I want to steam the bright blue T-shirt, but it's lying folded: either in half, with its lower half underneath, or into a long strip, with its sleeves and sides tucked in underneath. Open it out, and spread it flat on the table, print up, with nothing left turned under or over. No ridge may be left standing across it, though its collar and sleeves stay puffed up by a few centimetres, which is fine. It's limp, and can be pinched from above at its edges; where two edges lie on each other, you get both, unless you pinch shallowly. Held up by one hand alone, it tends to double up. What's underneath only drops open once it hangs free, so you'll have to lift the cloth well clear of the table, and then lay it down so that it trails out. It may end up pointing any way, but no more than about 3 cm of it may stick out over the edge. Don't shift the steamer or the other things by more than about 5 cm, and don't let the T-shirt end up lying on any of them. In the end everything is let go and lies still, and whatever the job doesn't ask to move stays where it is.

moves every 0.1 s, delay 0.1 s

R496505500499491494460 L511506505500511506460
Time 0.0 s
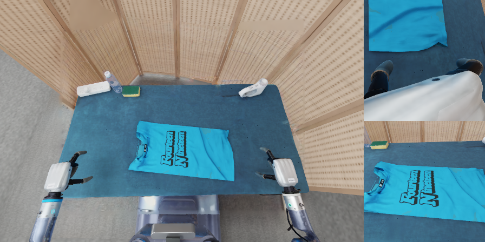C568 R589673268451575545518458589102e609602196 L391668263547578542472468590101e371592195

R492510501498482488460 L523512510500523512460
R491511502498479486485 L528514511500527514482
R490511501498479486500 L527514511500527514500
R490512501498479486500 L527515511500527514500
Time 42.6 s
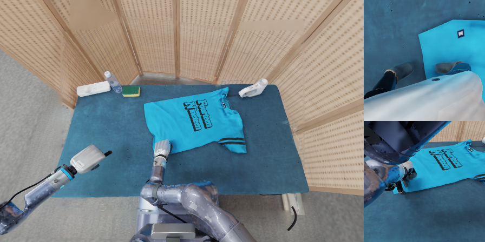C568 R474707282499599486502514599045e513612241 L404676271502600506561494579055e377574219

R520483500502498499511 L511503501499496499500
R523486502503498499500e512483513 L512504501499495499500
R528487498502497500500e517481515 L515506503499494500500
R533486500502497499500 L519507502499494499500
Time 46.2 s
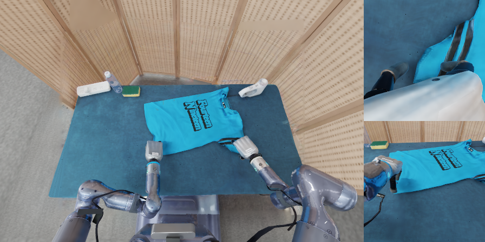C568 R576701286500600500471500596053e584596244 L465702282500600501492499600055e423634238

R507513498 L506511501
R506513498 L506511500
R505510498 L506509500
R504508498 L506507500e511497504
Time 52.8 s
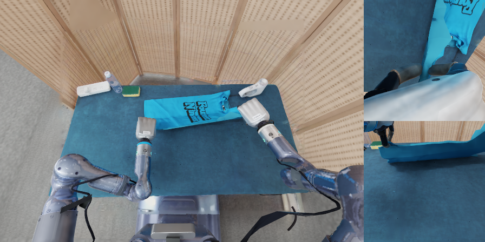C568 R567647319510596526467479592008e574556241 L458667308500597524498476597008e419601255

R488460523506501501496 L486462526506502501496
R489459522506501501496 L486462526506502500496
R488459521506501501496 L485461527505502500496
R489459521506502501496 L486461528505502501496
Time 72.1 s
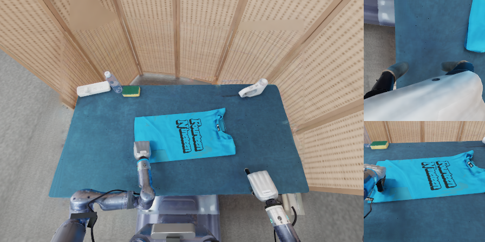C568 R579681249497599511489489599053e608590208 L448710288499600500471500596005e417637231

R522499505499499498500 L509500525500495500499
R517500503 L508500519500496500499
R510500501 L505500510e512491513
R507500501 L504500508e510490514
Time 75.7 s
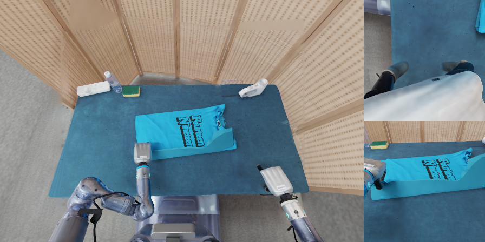C568 R591680251498600509488491599053e608583210 L449702282498599514485486598005e420631239

L500514489494500500499
L500509493496500500499
L501508495496500499499
L500508495496500499499
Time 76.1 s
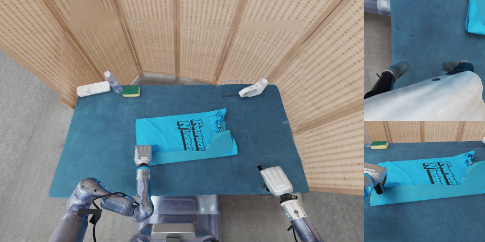C568 R591680251498600509488491599053e608583210 L450706279498600507485492599005e419632239

L500508496496500499499
L500507496496500500499
L500507497496500500499e502496505
L500507497497500499499e502495505
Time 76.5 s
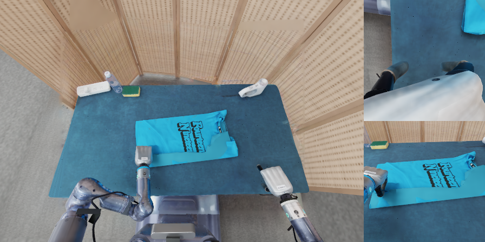C568 R591680251498600509488491599053e608583210 L450709278499600502484498599005e418631239

L500505498497501500500
L499503498
hold
hold
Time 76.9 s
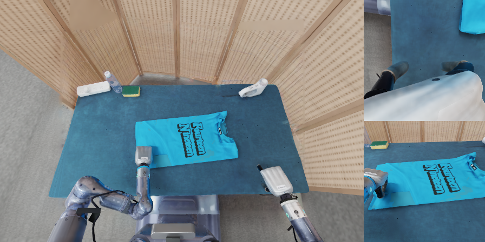C568 R591680251498600509488491599054e608583211 L449710278499600500485500599005e419630240

hold
R492503512499499500500
R484506525498497499500
R480506529499497500500
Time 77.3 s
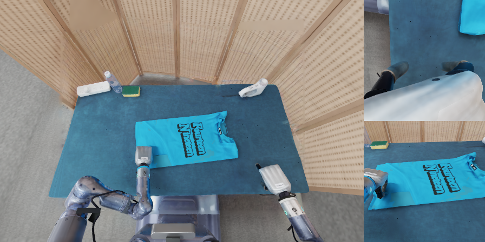C568 R588682256500600508486493599054e607583214 L449710277499600499485500599004e419630240

R481507527499497501500
R480508528498497501500
R481507528499497500500
R481507528499497500500
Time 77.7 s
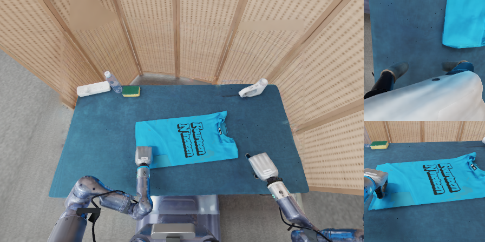C568 R581685267499600506481494598054e603583222 L449710277499600499485501599004e419630240

R480508528498497500500
R481507527
R481507527499497500500
R480508528498497500500
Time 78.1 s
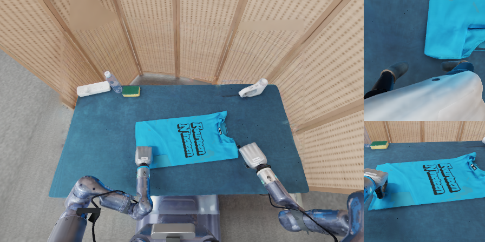C568 R574688278500600503477497597054e598585230 L449710277499600499485501599004e419630240

R480507528499497501500
R480507527499497501500
R480508528498497500500
R480507527498497500500
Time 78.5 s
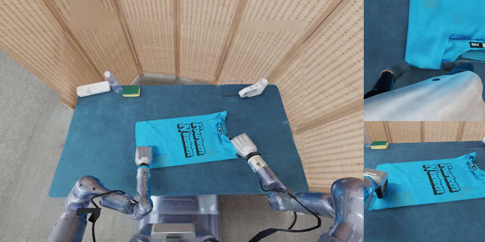C568 R566691290500600501473499596054e593586236 L449710277499600499485501599004e419630240

R481509526
R480512526499498500500
R481512523499497501500
R482515521
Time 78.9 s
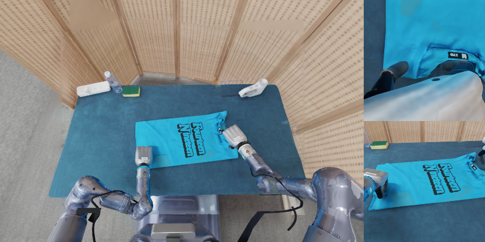C568 R559695301500600500470500595054e587590242 L449710277499600499485501599004e419630240

R484517519499498500500
R484516516
R490510510
R493510505
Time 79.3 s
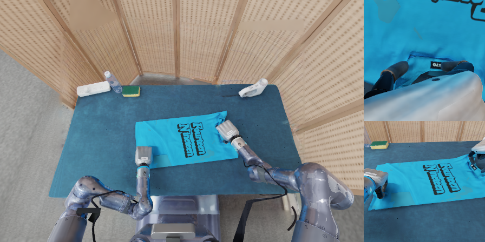C568 R554700308501600500468500595054e582596245 L449710277499600499485501599004e419630240

R495512504
R495512503
R496510502
R496508502
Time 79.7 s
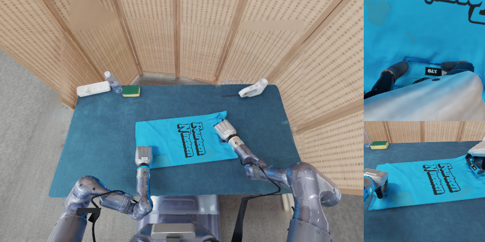C568 R553705310501600500468501595054e580600246 L449710277499600499485501599004e419630240

R496507502
R496507501
R497507501
R497507501
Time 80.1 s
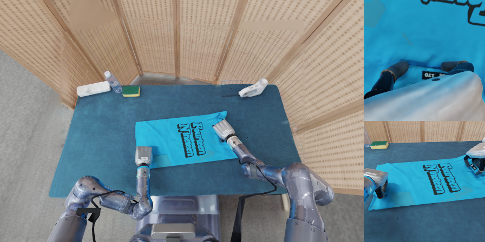C568 R552707311501600500468500595054e579602246 L449710277499600499485501599004e419630240

R498504500
R498501500
R499501500
hold
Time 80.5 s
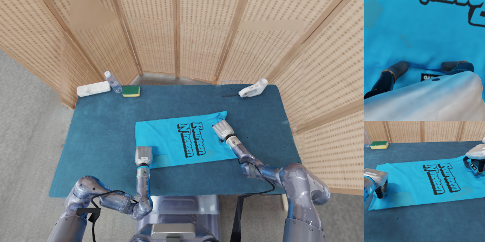C568 R552708311501600500468501595054e579603246 L449710277499600499485501599004e419630240

hold
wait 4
R499503499
R499505499
R499504500
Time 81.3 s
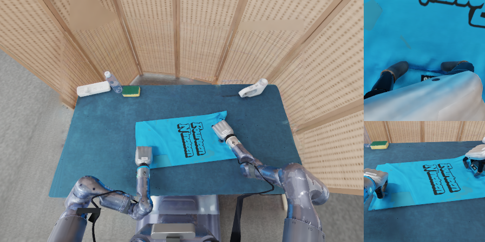C568 R551709311500600499468501595054e578604246 L449710277499600499485501599004e419630240

R500505500
R500506500
R500507500
R500500500
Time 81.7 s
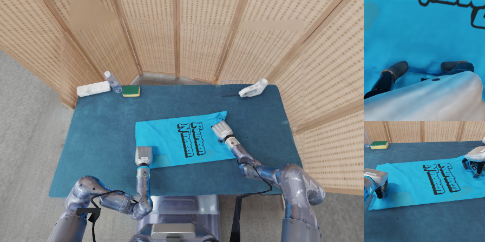C568 R551711311500600500468500595054e578606245 L449710277500600499485501599004e419630240

R500500500
hold
hold
hold
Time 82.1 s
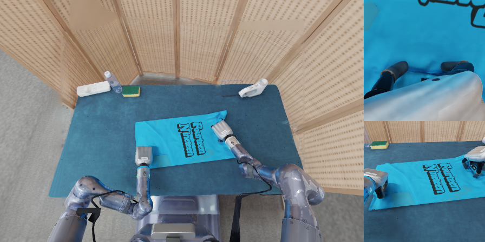C568 R551711311500600500468500595054e578607245 L449710277500600499485501599004e419630240

hold
R500503500500500500460
R500506500500500500460
R500508498500500500469
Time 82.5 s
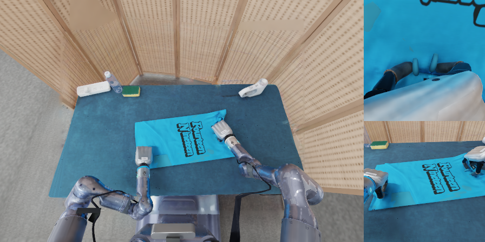C568 R551711312499600501468499595033e577607245 L450710277500600499485501599004e419630240

R501507496499500500472
R502506494498500500472
R502506494498500499472
R502506494
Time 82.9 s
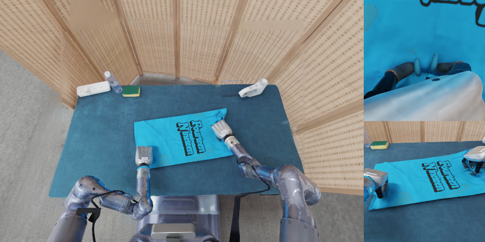C568 R551711313499600502468498595033e577608245 L450710277500600499485501599004e419630240

R502506494
R502506494
R502506494
R502506494
R502506494
R502506494
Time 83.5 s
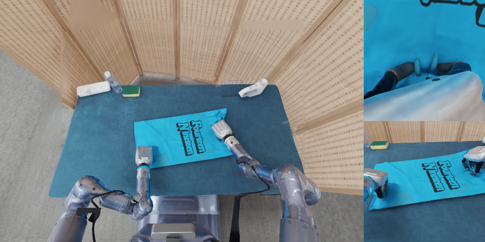C568 R551712313499600502468498595033e577608245 L450710277500600499485501599003e419630240

R502505494
R502505494
R502506494
R502506494
R502506494
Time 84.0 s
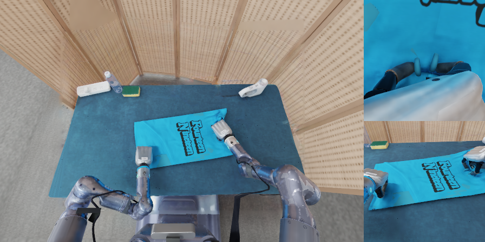C568 R551711313499600502468498595033e577608245 L449710277499600499485501599001e419630240

R502506494
R502505494
R502505494
R502506494
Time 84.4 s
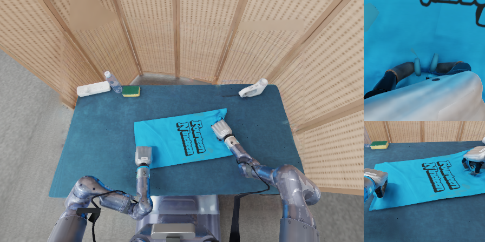C568 R551711313499600502468498595033e577609245 L449710277499600499485501599000e419630240

R502506494
R502506494
R502506494
R502505494
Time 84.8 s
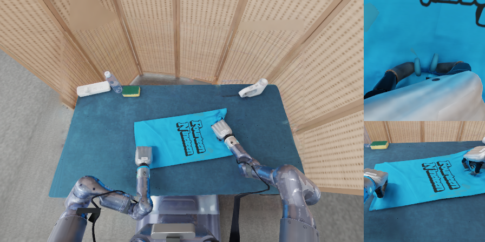C568 R551712313499600502468498595033e577608245 L449710277499600499485501599000e419630240

R502505494
R502505494 L501499500500500500540
R502504494 L501497500500500500540
R502504494 L500495500500500500540
R502504494 L499495500500500500526
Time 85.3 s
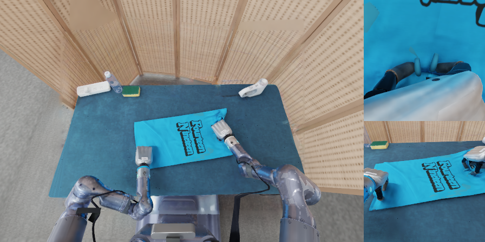C568 R551711313499600502468498595033e577608245 L450709277500600499485501599043e418630241

R502504494 L499497500500499500514
R502504494 L500499500500499500505
R501505494
R501505495
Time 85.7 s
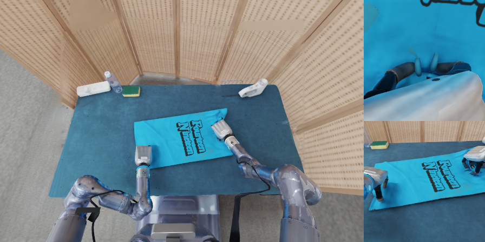C568 R551711313500600502468498595032e577608245 L450709278500600500485500599054e418629241

R501505495
R501505495
R501505495
R501505495
R501505494
R501504495
R501504495
R501505495
R501504495
R501503495
R501502495
R501502495
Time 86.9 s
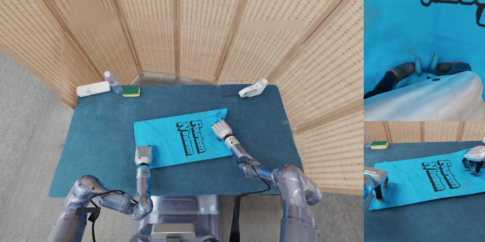C568 R551711313500600502468498595031e577608245 L450709277500600500485500599054e418629241

R501502495
R501503495
R501503496
R501503496
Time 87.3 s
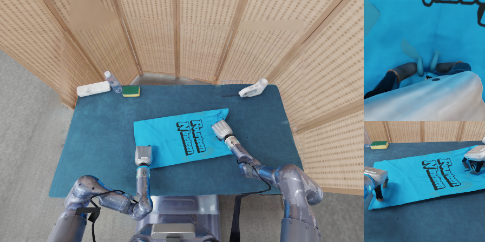C568 R551710312500600501468499595029e578607245 L450709277500600500485500599054e418629241

R501503496
R501503496
R501504496
R501504495
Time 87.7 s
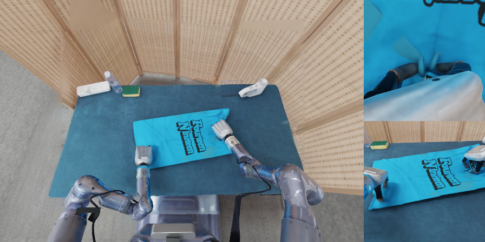C568 R551710313500600501468499595027e578607245 L450709277500600500485500599054e418629241

R501504495
R501504495
R501504495
R501505495
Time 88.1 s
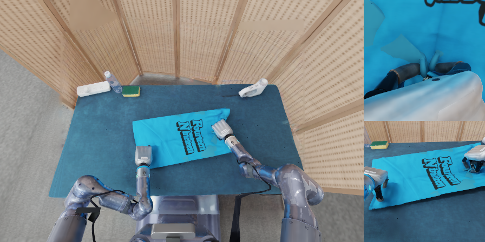C568 R551710313500600502468498595023e578607245 L450709277500600500485500599054e418629241

R501505495
R501505494498500500485
R500503496
hold
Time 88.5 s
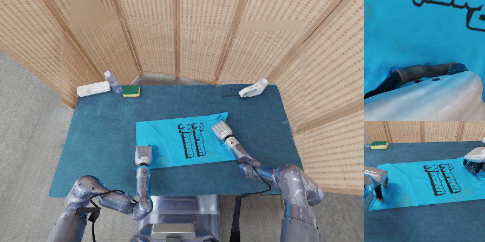C568 R551712311500600500468500595000e578607245 L450709277500600500485500599054e418629241

hold
hold
hold
hold
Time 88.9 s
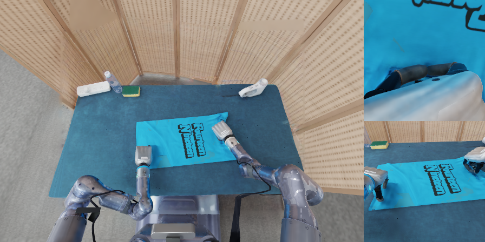C568 R551712311500600500468500595000e578607245 L450709277500600500485500599054e418629241

hold
hold
hold
hold
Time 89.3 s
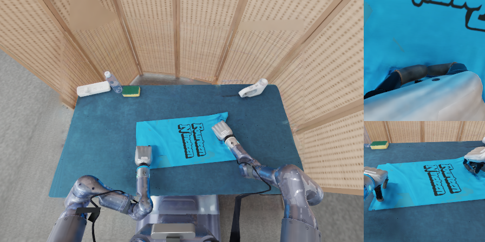C568 R551712311500600500468500595000e578606245 L450709277500600500485500599054e418629241

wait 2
R493488495500501500540 L500499500
R485476489500502500540 L500498500500501500500
R486478494500502501540 L500497500
R484487491500504501526 L500498501501502500500
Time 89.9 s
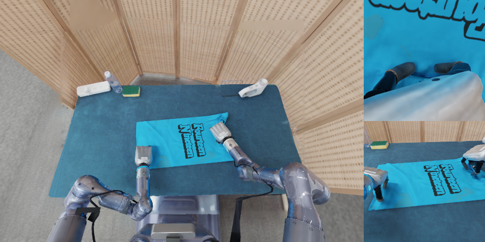C568 R547706308500600500469501595042e578602247 L450708277500600499485501599054e418629241

R476492483500505501514 L501498501501503500500
R474494483500504502506 L501498501
R476495484500504501500 L501498501500502500500
R474497481500505501500 L502498502500503500500
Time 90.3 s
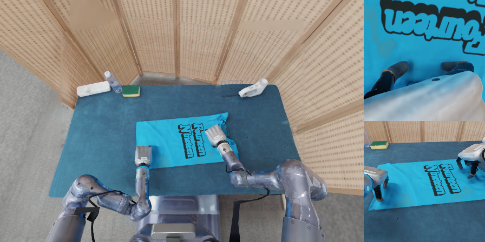C568 R538703301501600500474500597053e574602249 L450708277499600499488501599054e417628241

R472498480500505501500 L502498502501503499500
R474498480500505501500 L502498502501503499500
R472497479500505501500 L501499501500503500500
R474498480500504501500
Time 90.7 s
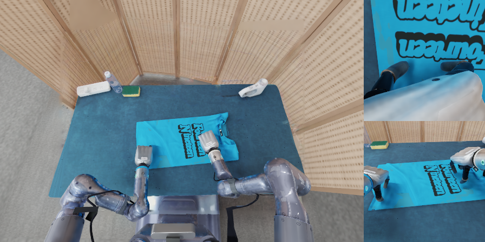C568 R528702292501600500481500598053e568606250 L450708277500600500492500600054e417627242

R475502483500503501500 L501499501501502500500
R479505486 L502499501
R481505488499502501500 L502499501500502500500e502496504
R489503493 Le502496504
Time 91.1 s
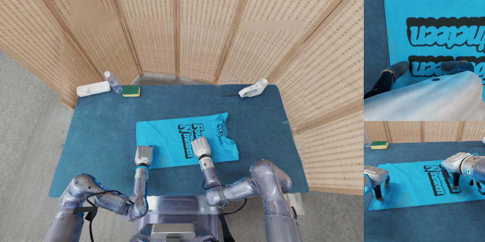C568 R519704286500600500484500599053e561612250 L451708278500600500494500600054e416627242

R491504495 L500501500
R492505496
R492505496
R494505497
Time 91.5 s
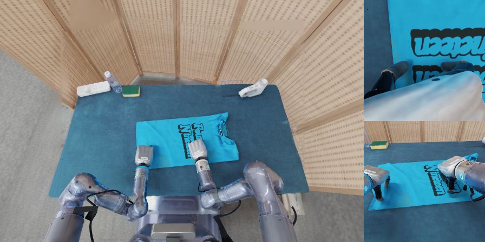C568 R516706284500600500484500599053e558615249 L451708277500600500495500600054e417626243

R495504498
R495504498 L500501501
R495503498
R495503498
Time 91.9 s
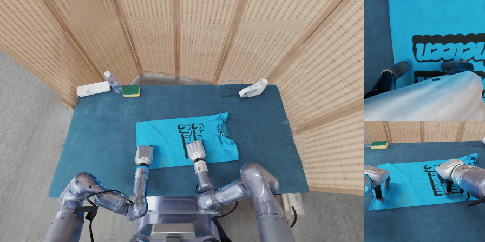C568 R514707283500600500484500599053e556617249 L451708278500600500495500600054e417626243

R497502499
Re494500501
Re495499501
hold
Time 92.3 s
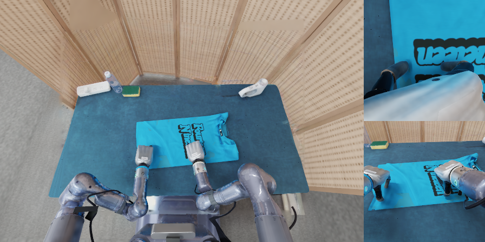C568 R513708282499600500484500599053e555618249 L451708278500600500495500600054e417626243

hold
hold
R500502500 L500503500
R500505500501501499500 L500505500
R499507499 L501506499
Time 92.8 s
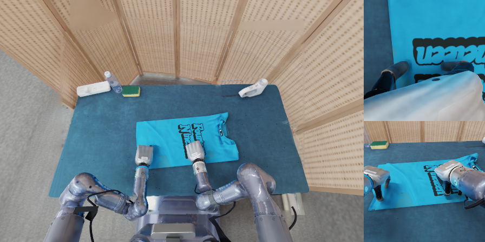C568 R513709283500600501485499599053e554618248 L451709278499600500495500600054e417627243

R499507499 L501507499
R500507499 L500507499
R499506499 L500505499
R499506499 L501505499
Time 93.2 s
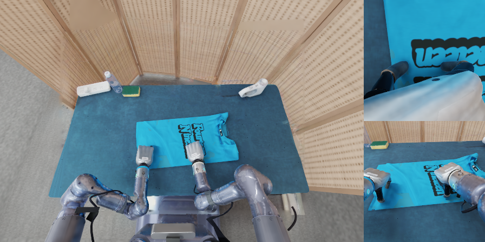C568 R513711283501600501486499599053e553620247 L450711278499600500495500600054e417628242

R499506499 L501506499
R500500500500500500500 L500500500
R500500500 L500500500500500500500
R500500500
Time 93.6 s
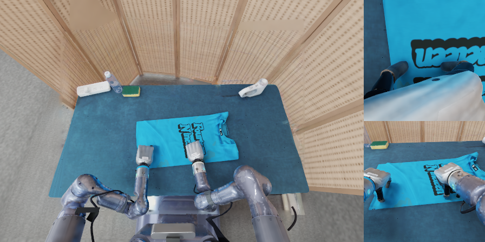C568 R513711284501600502486498599054e553621247 L450711279499600501495499600054e418628242

L500500499
L500499498
hold
hold
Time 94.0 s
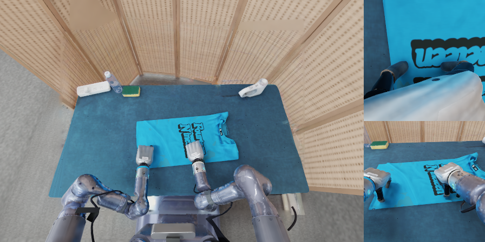C568 R513711284501600502486498599054e553621247 L451711278500600501495499600054e418628242

hold
hold
R500503499500500500460 L499502500500500500460
R500505499500500500460 L499505500500500500460
R500507500501500500469 L500505500500500500469
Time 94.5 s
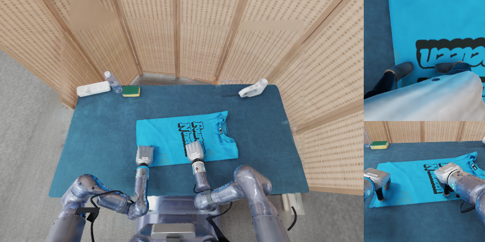C568 R514712284501600501486499599016e553621247 L450712278499600501495499600016e418628241

R499504500501500500486 L502503500500500500486
R499501499 L502501500
L502500500
hold
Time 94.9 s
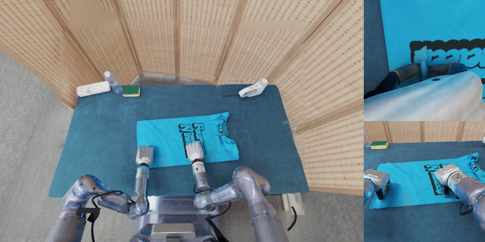C568 R514713284501600502486498599008e553621247 L450713278499600501495499600008e418628242

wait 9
R498497506 L500497507
R498493513 L499494514
R497491527 L497493526
R496493535 L496495533
R496495525 L497496524
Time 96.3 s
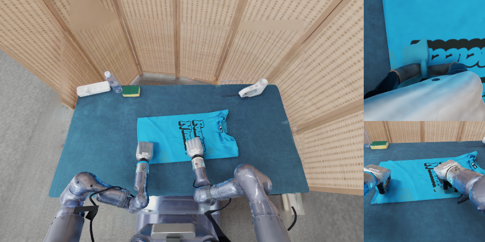C568 R513711292501600502486498599008e553618249 L449711287499600501495499600008e417625244

R496496524 L497497523
R496496532 L497497530
R497494527 L498496525
R496492524 L498494523
